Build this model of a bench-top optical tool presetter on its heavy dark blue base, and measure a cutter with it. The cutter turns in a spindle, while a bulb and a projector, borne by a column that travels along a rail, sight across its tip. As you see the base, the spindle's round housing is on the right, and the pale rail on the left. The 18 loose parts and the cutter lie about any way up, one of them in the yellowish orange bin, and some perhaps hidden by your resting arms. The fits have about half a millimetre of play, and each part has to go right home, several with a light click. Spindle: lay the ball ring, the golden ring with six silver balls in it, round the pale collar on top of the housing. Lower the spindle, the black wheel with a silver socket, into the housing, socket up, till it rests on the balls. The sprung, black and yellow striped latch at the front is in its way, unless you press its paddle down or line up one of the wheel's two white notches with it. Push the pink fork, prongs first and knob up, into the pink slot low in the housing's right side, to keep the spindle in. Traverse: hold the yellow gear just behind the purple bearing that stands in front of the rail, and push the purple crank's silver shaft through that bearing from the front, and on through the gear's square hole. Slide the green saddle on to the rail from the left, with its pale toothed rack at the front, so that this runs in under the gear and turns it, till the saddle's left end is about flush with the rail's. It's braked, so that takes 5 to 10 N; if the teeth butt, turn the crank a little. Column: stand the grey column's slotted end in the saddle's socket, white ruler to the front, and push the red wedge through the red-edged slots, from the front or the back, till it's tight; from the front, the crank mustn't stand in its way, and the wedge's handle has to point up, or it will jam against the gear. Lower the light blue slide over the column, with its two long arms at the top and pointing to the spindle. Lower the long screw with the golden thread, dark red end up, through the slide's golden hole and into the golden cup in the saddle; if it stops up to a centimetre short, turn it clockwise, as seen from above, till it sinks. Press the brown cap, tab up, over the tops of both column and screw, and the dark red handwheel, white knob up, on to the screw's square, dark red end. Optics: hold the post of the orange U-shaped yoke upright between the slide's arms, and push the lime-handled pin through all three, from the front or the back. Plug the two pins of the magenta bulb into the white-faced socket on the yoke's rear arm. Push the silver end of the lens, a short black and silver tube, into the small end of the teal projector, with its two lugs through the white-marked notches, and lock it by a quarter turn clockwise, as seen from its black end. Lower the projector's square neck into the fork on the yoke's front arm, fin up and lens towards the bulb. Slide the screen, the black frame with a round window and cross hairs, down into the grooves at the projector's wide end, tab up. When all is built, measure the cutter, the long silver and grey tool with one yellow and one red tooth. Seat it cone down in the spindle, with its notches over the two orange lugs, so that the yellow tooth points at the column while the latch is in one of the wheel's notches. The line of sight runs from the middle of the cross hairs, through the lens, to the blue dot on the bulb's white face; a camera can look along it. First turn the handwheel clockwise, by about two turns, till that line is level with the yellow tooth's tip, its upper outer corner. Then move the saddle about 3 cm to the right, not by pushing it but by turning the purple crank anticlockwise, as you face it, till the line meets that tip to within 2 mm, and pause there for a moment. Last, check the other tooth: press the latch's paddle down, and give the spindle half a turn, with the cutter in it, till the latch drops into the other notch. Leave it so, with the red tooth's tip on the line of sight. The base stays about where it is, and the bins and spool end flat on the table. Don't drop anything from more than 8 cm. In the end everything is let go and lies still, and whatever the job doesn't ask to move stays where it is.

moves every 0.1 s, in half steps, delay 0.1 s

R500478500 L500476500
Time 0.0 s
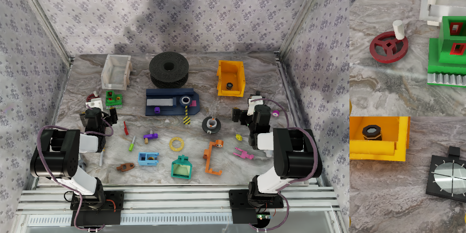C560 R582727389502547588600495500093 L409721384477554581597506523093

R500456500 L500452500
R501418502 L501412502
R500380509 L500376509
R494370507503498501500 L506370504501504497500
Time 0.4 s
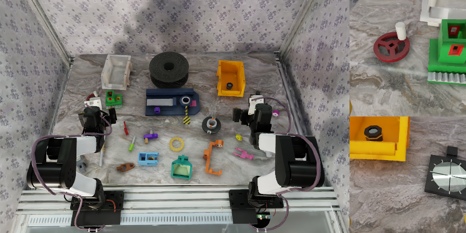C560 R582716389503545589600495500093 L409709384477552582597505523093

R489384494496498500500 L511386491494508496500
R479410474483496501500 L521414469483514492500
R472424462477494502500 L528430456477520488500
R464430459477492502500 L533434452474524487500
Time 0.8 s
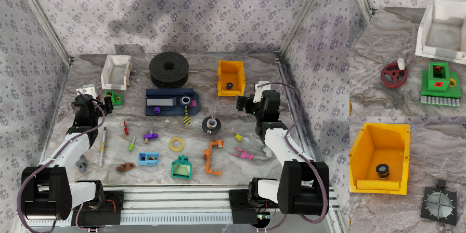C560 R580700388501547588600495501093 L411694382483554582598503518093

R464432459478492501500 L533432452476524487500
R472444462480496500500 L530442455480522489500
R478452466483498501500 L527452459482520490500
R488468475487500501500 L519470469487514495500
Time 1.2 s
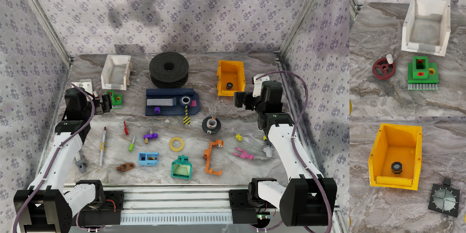C560 R575691384497556583600495507093 L415685377496563577600497508093

R494478481494502501500 L511478480492510497500
R496480486 L505478487499506498500
R497474493 L502472495
R497470497505502502500 L499466498507504501500
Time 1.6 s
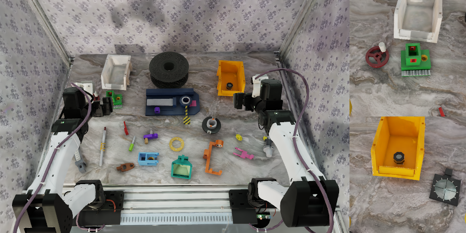C560 R575693382497560580600495507093 L417687375498567574600496506093

R497466499508502503500 L500464500509502500500
R498468501508502503500 L498466501509502500500
R498478501507502501500 L501474502507502501500
R498490501 L501488502
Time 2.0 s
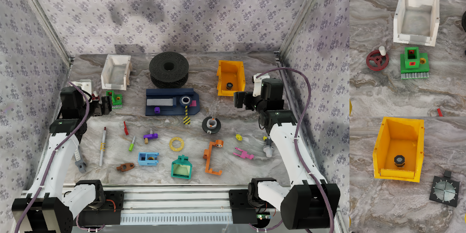C560 R574689382498557582600496506093 L416682375499564577600496504093

hold
hold
hold
R500496480493500499500 L504496480491500500500
R497490460485500500500 L508490459484500499500
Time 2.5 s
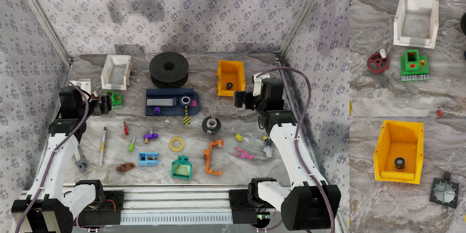C560 R574688381498558581600496505093 L416682374499566575600496504093

R493480433476498500500 L511482433476500500500
R491478414469498499500 L513482413469498499500
R495496426471500498500 L512496424471498500500
R498510418464500499500 L514508419466498498500
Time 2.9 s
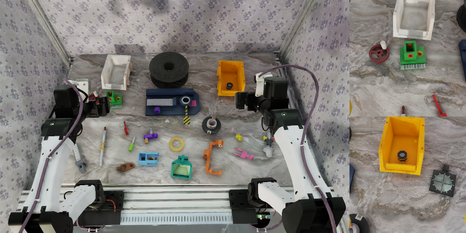C560 R573681373497563578600496507093 L418675366501570571600496502093

R498516409460502499500 L510514412460494499500
R498510419464502499500 L507510420464494499500
R497502411464500499500 L505502414465494501500
R499504410462502498500 L503506411463492501500
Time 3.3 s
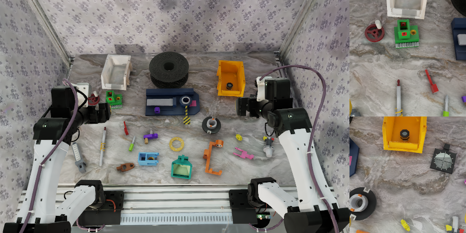C560 R572679362497573569600497507093 L421673356502579561600495502093

R500506412462502498500 L504506412463492501500
R500508419465502496500 L503508420466492502500
R502514427468502497500 L498512428469492503500
R501514436470502496500 L496512438470492503500
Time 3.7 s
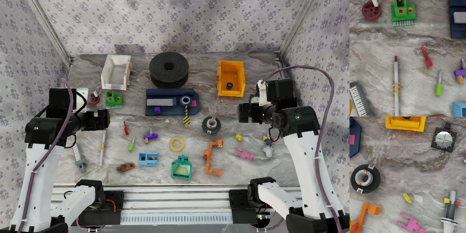C560 R571676351497581559600498508093 L423670346503586551600495502093

R502512446475502498500 L494512448475492503500
R503512459479502498500 L495514460479492503500
R504514465481502498500 L496516467480492505500
R503512468483500497500 L496514471482494504500
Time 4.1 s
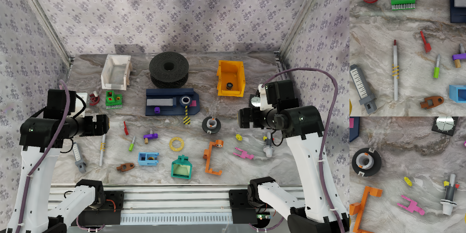C560 R571676345498585553600498507093 L423669340504589544600495503093

R502510471483500497500 L495510474485492505500
R502508471484500499500 L495510474485492505500
R502508471484500499500 L495510474485494505500
R500512476484500499500 L493510479485494505500
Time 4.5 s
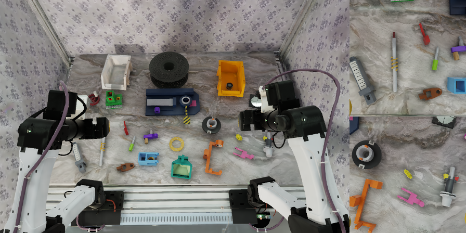C560 R571674342498586551600498507093 L424668337504591542600494503093

R501514482486500498500 L491512484487494506500
R500516487488500497500 L493514490489494505500
R502514490488500499500 L492516493489494505500
R501514493490500498500 L493514494491494504500
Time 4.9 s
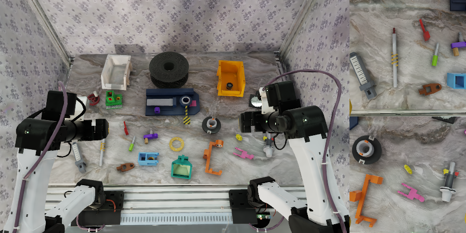C560 R571674340498587549600498507093 L424668336504591541600494503093

R501514493490500498500 L493514494492494506500
R502512495492500497500 L494512496494494505500
R500510496493500499500 L495512498493496503500
R501506497 L496510500495496502500
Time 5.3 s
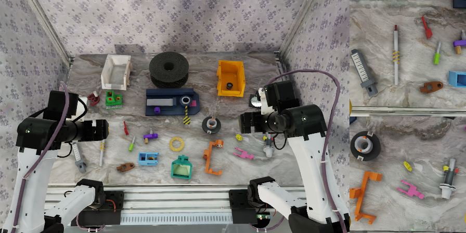C560 R571676340499589546600498507093 L423669335502592538600496505093

L497508499
L497504499
hold
hold
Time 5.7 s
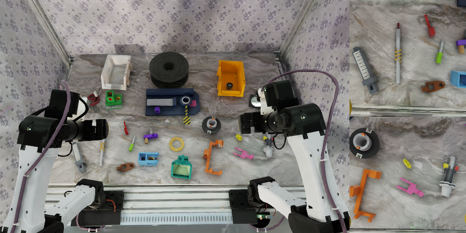C560 R571676339499589545600497507093 L423669335500593537600497506093

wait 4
R482504513508488503500 L517506514507512497500
R464506527516476506500 L535508528517524494500
R448510541524466509500 L550508543525536493500
R435508551532458512500 L561496558534544489500
R430502558537454514500 L567486564542546485500
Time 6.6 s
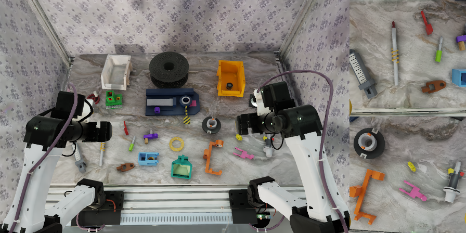C560 R567679342493588548599498517093 L426674338504592538600497496093

R427496562540452515500 L571484569544548485500
R426492564542452516500 L575482569546550486500
R424490565542452516500 L575478569546550486500
R439484550536462512500 L560470554540540486500
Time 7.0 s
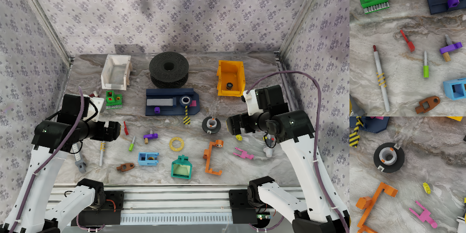C560 R559682350479581555593501535093 L434678345516587547597494477093

R442480546534464513500 L555466549538536487500
R447480542532466512500 L552466547536534488500
R448486539531466510500 L550470543534534489500
R454486534526472510500 L546470538532530488500
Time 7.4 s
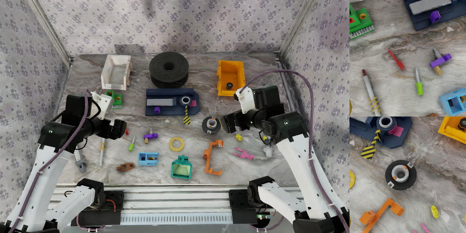C560 R553683356467574559588500548093 L439678351526581552593494463093

R459486530526474510500 L542468534530528489500
R462486528524476509500 L538468531528524489500
R463488526521478508500 L536468530526522490500
R465486525521478508500 L535470528526522490500
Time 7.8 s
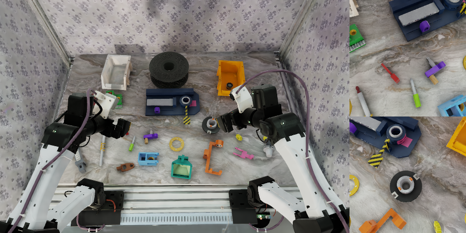C560 R549682359461569561584499555093 L442678353532577555590495456093

R466488527521480508500 L533472529524522491500
R467492524519480507500 L532474527523520492500
R472492521516484506500 L528472522521518493500
R477490517513488505500 L524474520519514494500
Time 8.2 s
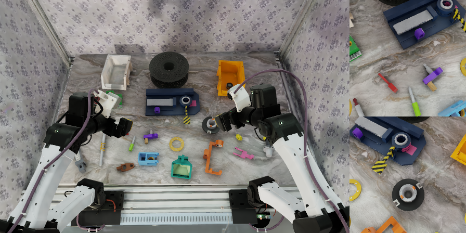C560 R547682361458567561581498558093 L444678355535575556587495451093

R480490514511490506500 L521476517515512493500
R481492511511490506500 L518478516515510493500
R483492510511490504500 L517478514515510493500
R483494510511490504500 L517478514513510494500
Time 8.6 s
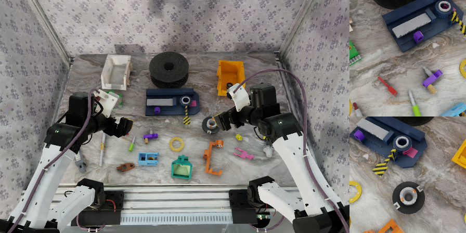C560 R547682361457566562581498559093 L445678355537574557586496450093

R486492508509492505500 L515480513511508495500
R488492508508494503500 L511484510509506496500
R494492505505496502500 L505488506505502498500
R496496502 L502494504
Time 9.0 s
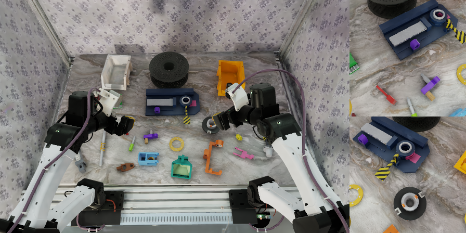C560 R545681363454563563579497562093 L447675357540570559585496447093

hold
hold
hold
R483522492492506497500 L486510508504496498500
R466540487486508493500 L473522517507492497500
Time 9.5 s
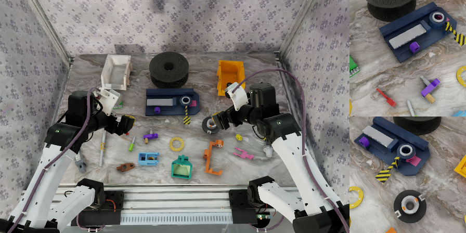C560 R544681362453562562578496563093 L447675357541570559584496447093

R454558486480516489500 L462534524510488498493
R460566494477526488500 L460532523514486496493
R464568499477534488500 L463518526520488495500
R468566502479536488500 L466510527520490495500
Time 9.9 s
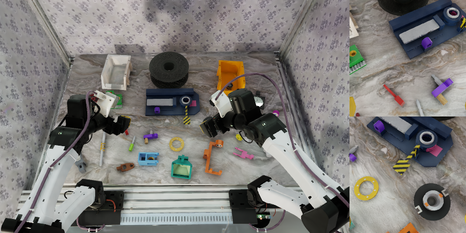C560 R532692357455572553576500565093 L440684360536568563589496454086

R468564502479538488500 L470506527520492495500
R468564502481538487500 L473504523518494496500
R485542507487532491500 L483500516516496497500
R483538506489532490500 L486496513514496498493
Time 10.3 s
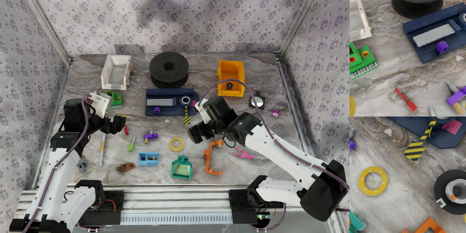C560 R524704353465582546581501559093 L435687364534564569591497458086

R477538506489532490500 L486498513513496499493
R458548499485530487500 L481502511513494499500
R472528506492526493500 L485500507511496499500
R471522509493528494494 L493496503508498499500
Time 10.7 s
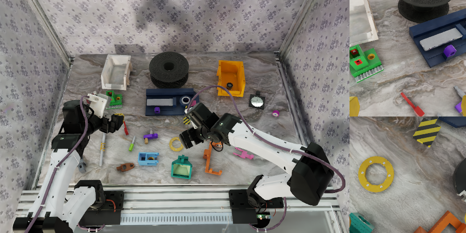C560 R518713350474588539585501553093 L433689365533562572592497461080

R467524509492530493494 L496490502506500499500
R453538504486528489500 L497490499
R469530505491524489500 L497494499
R480524505491524491500 L497494499
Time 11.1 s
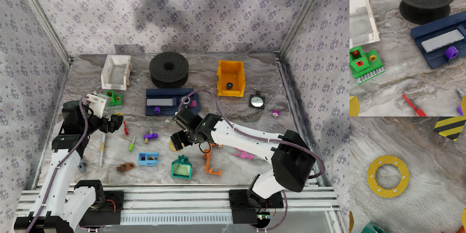C560 R510721348480592533589502546088 L433689366533560573592498460080

R484518503493524490500 L497494499
R481520502492520488500 L497496497
R488522499492518486500
R500516500492518488500
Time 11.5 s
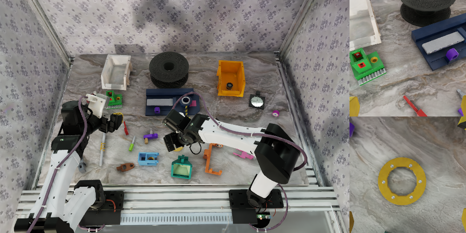C560 R505724347482594531590503542088 L432687366533559574592498461080

R504512500494516487500
R505510498494514487500
R506512495493512485500
R509514496493512485500
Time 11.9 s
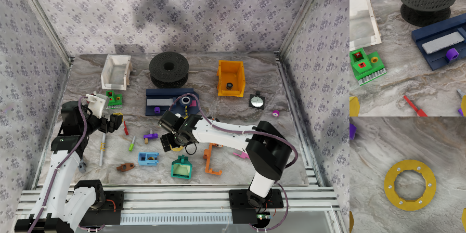C560 R502726347484594529592504539088 L432688366533559574592498460080

R509514496492512486500
R509512496492512486500
R513508494493510485500
R516504493493510485500
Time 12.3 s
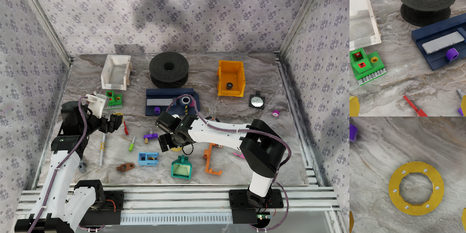C560 R501728347485595528593504538088 L432688366533559574592498460080

R521502493494508487500
R522502495496508486500
R523502496496508486500
R523502496496508486500
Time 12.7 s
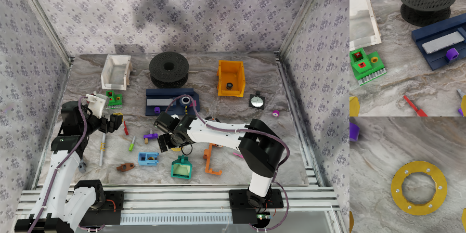C560 R500728346485595528593504537088 L432688366533559574592498460080

R523502496496506486500
R521504497497504488500
R519504498498504490500
R513502500501502493500
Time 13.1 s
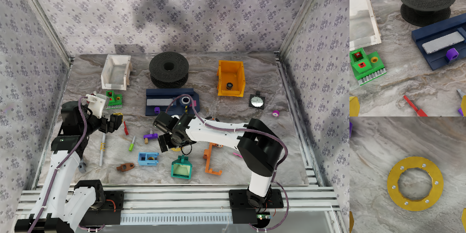C560 R502728345489596526594501535088 L432688366533559574592498460080

R508500503
R502498504
hold
hold
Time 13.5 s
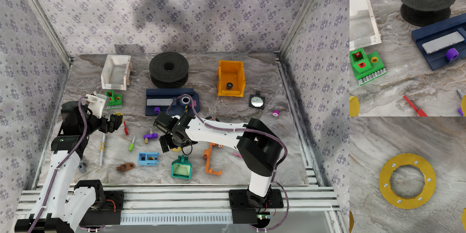C560 R504728346492596527594499534088 L432688366533559574592498460080

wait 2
R497520508500500504500
R498536514
R500540513
R499548512500500504500
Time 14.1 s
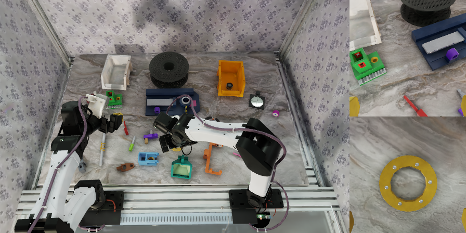C560 R503731346492596527594498534088 L432688366533559574592498460080

R499544512501500506500
R498542514499500507500
R498534514499500507500
R497532512499500507500
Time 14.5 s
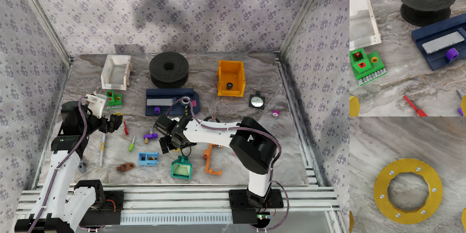C560 R503735347492596527594499533088 L432688366533559574592498460080

R498530510
R499532507
R501530506
R502528505
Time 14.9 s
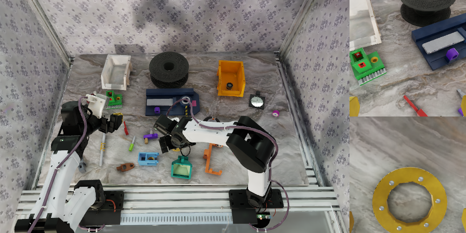C560 R502737348491596527595499533088 L432688366533559574592498460080

R502528505
R502526504
R503524501
R503520501
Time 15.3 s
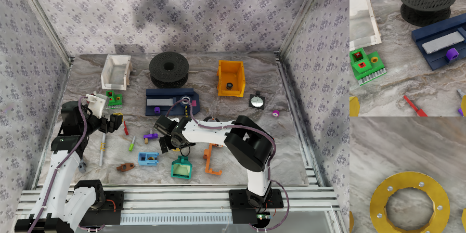C560 R502739349491596528595500532088 L432688366533559574592498460080

R503518501
R504516500
R504516500
R503514501
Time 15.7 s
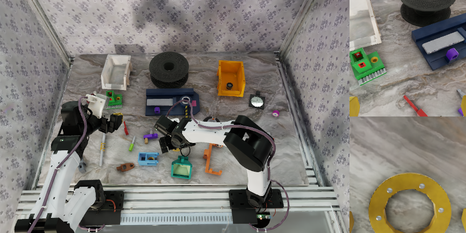C560 R503740349491596527595500533088 L432688366533559574592498460080

R498508501
R500508500
R500508500
R500508500
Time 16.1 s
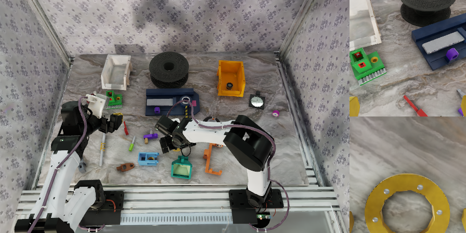C560 R502740349490596527594500534088 L432688366533559574592498460080

R501508497
R501508497
R501508497
R501508497
R501508497
R501508497
R501508497498500501483
R501508497498500501483
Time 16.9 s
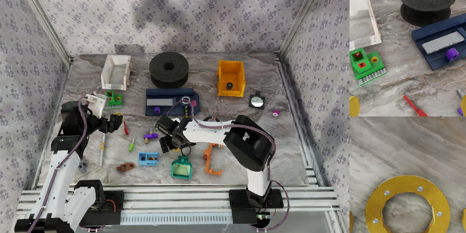C560 R503740350490596528594500533080 L432688366533559574592498460080

R499506494498498501492
R496508491
R496508491
R496508491
R496506491496498502482
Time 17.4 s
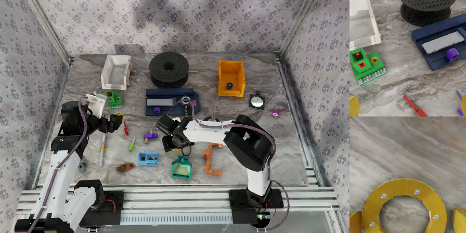C560 R503740350490595528594500533072 L432688366533559574592498460080

R496506491496498502482
R497508488496498502488
R495506489496500502489
R498506490496500502489
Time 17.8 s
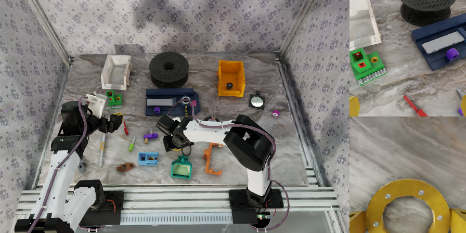C560 R503740350490596528594500534065 L432688366533559574592498460080

R498506490
R495506489
R495506489
R495506489
R495506489
R498508490
R498506490
R497506488
R495506489
R495506489
R495506489
R495506489
R496506491
R498498490
R497490488
R497482488
R497474488
R497458488
R497440488
R497414493
R498388501
R506368537503506503490
R517362567503512501490
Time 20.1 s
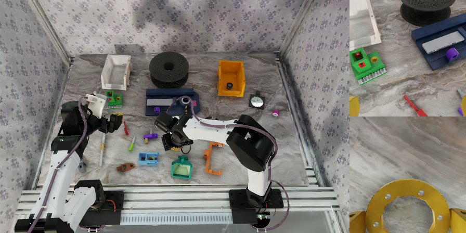C560 R501732351489596526594502534065 L432688366533559574592498460080

R528382580504514498490
R536408574501512493490
R536438556497508488490
R535458557494508487490
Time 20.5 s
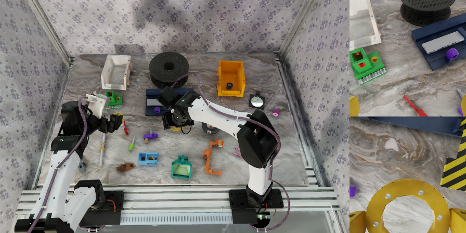C560 R503717367487594531597505525065 L432688366533559574592498460080

R534462561495508489490
R532460565496510491490
R529464568499510492490
R527472569497510493490
